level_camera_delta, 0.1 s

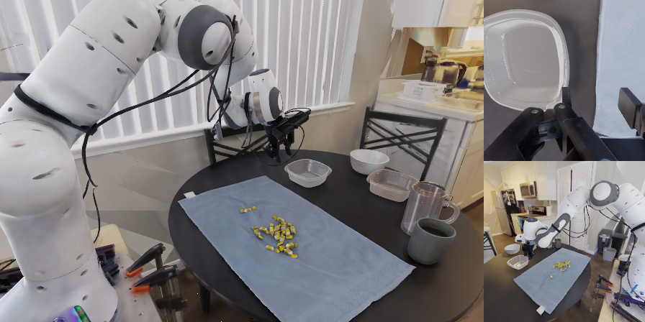R 158 430 1000, 31 93 21, -77 37 -52, 49. Camera 579, 0 41 91, 100 0 0

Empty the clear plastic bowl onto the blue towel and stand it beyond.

R501498497500500500501
